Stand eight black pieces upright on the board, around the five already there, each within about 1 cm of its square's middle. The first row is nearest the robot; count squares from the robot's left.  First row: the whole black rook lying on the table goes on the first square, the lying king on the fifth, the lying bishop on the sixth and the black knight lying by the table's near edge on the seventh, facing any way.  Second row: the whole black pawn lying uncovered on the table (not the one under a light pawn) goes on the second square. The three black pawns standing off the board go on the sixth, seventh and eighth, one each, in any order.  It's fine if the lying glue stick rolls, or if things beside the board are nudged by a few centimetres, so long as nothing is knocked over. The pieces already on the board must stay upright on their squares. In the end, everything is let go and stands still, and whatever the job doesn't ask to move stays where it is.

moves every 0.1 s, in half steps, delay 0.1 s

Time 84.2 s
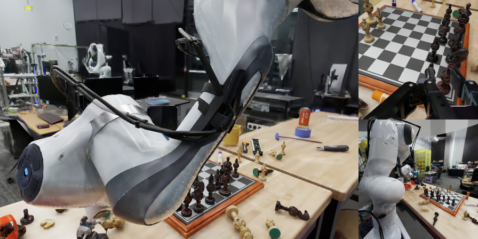C514 R497574376547547575586494450024e560469328

R422496502452498516540
R422508504452498516540
R424518506452496516540
R424524506452496516540
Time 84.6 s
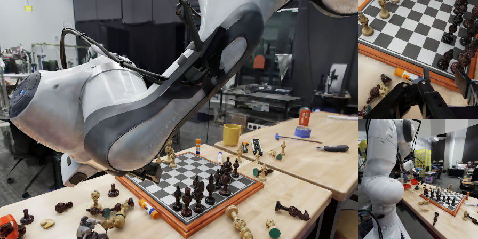C514 R485572376540569561588491453040e563467329

R424530506454496516538
R422536508452496516529
R420542510452496516520
R418546512452494516511
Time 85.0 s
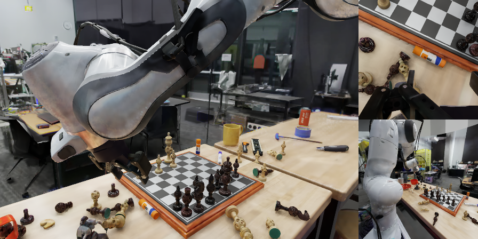C514 R474575377530585543590489459076e562468333

R418552514452494518500
R416556514452494518500
R418560516454494518500
R424558516458494516500
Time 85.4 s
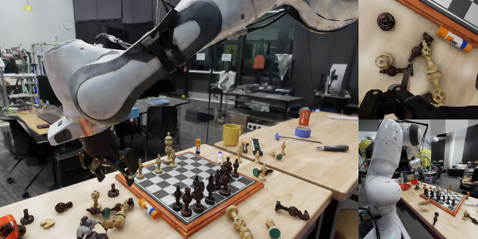C514 R463580379519595523593490464083e559472340

R434554514466494512500
R444550508472496510500
R452544502478496506500
R460538498482498504500
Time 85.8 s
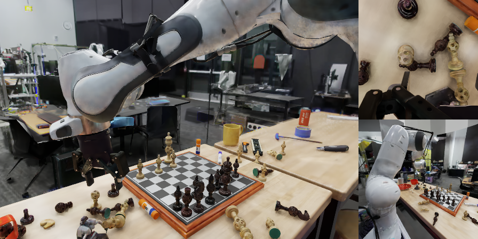C514 R454586383511599508595492468083e555478348

R466532498486498504500
R472530498488498502500
R478528498488498502500
R480528498490498502500
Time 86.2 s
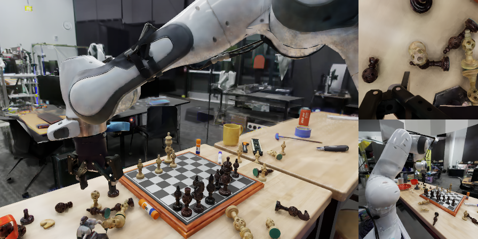C514 R450589383509600503595493470083e552481351

R480528500490500502500
R482526498490500500500
R488522496492500500500
R492520496492500498500
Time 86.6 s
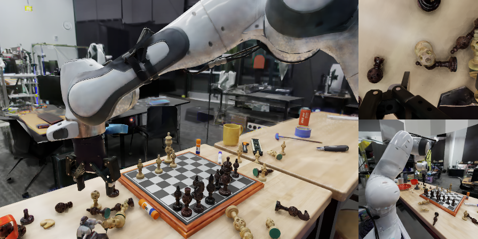C514 R448591384507600501595494470083e551483353

R496518494494500498500
R498516494
R498514492
R500514494
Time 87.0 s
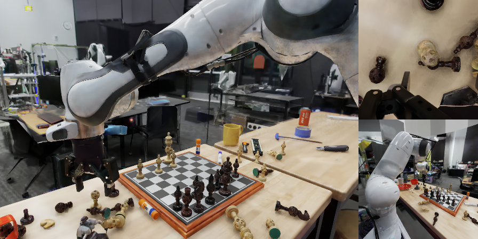C514 R447592384506600499595494470083e551484354

R502510496
R502504498
hold
R504496500
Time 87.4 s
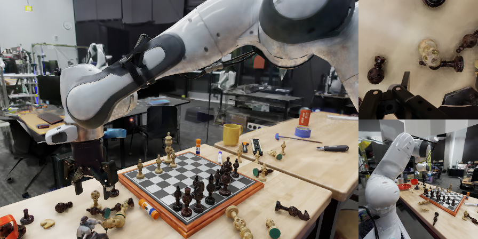C514 R446594383507600498595493470083e550485355

R504496500
R504498500
hold
hold
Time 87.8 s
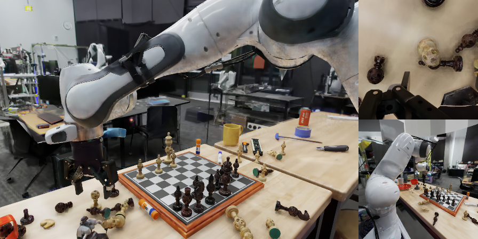C514 R447593383507600498595492470083e550486355

R504518498
R506534496
R506546496
R506542496502502502500
R504540500
R502536504
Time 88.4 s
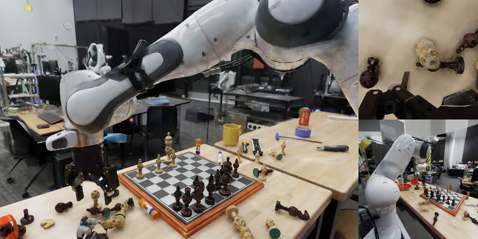C514 R447598382509600496595490471083e549487356

R504532506506502502500
R504532506506502502500
R502526508506502502500
R502526508508502504500
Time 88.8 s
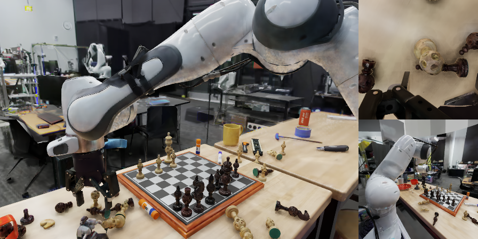C514 R448601381509599494595490471083e548488357

R502526510508502504500
R502528510508502502500
R504524510508502502500
R502518510510502502500
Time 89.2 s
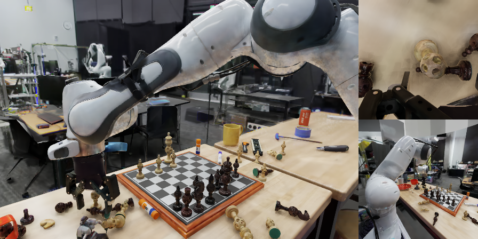C514 R448603381509599494595490471083e548489357

R502514510510502502500
R502510510510502502500
R502510510510502502500
R502510510510502502500
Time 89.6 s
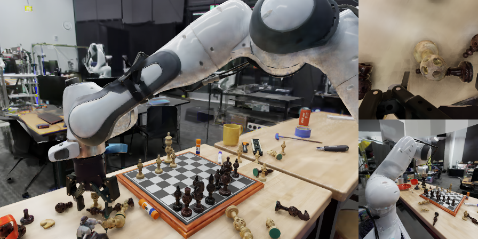C514 R448604381509599494595490470083e548490357

R502510508508502502500
R502506504506500502500
hold
R502496500
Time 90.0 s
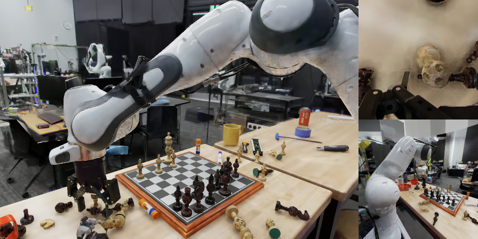C514 R448606382507600497595492470083e548490357

R504494500
R504492502
R504494502
R504494502
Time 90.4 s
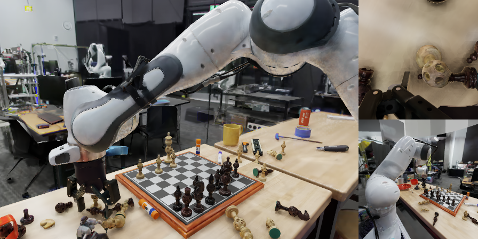C514 R448606382507600497595492470083e548489357

R502498500
hold
hold
hold
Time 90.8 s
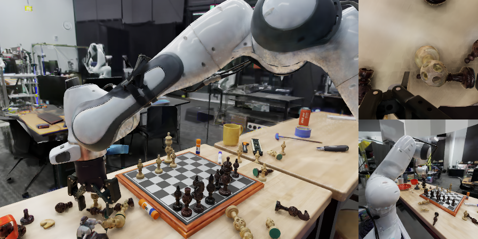C514 R448605383507600498595493470083e548489357

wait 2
R500500500500500500460
R500500500500500500460
R500500500500500500460
R500500500500500500460
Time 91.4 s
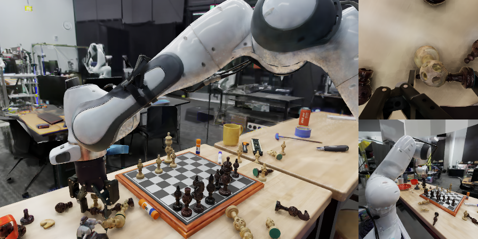C514 R448605383507600498595493470069e548489357

R500502498500500500460
R500500500500500500460
R504480492500500500460
R512458484500498500490
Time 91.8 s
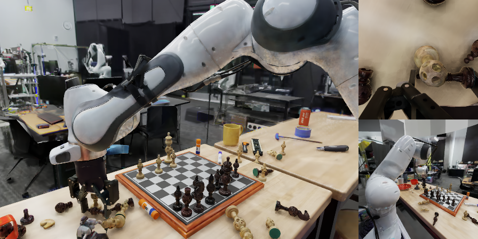C514 R448605383507600498595493470068e548488356

R526422476500490500490
R540390466498484500490
R568374482496476498490
R594372504496470498490
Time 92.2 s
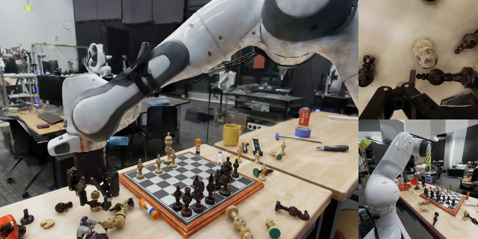C514 R449596381506600500596494474068e552483354

R604400528496470496490
R606430538496472496490
R598454538494472498490
R590474536492472498490
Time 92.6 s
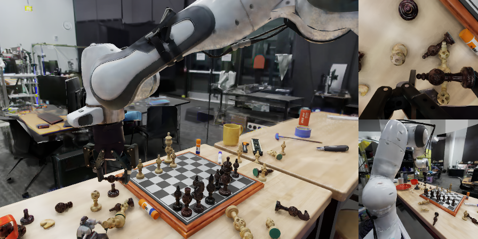C514 R462581387507600503599493487068e562473348

R586484538492472498490
R580488538492474500490
R572500540494474502490
R566512542494474504490
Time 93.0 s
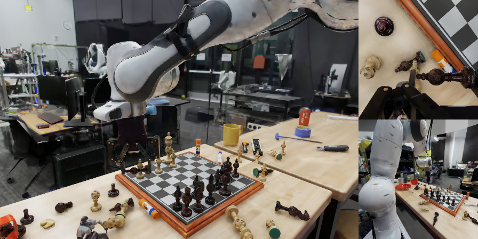C514 R475580395509600502600491500068e569470346

R562522544494474504490
R554538542494476504490
R544548540496478504490
R534552534496482504490
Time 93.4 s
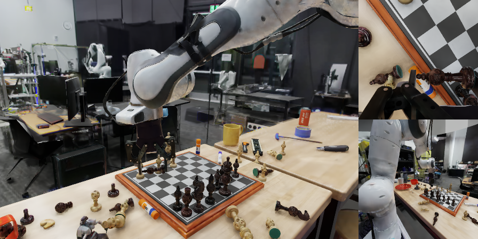C514 R486584403509600502599491511068e572468346

R522544526498484504490
R510544522498486502490
R504540520498490502490
R498538518498492502490
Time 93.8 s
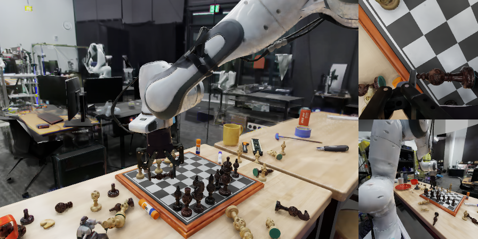C514 R491591407509600502598491516068e573469348

R496534516498492504490
R496530516498492504490
R494522512498494502490
R494520512498494502490
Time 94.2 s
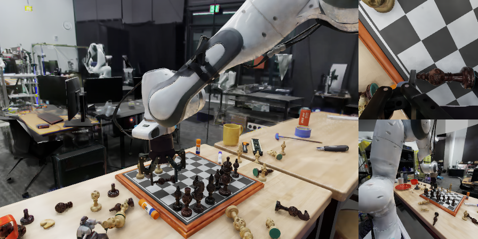C514 R493595408509600502598491517068e573470350

R492518512498494502490
R492520512
R492522512
R492518510
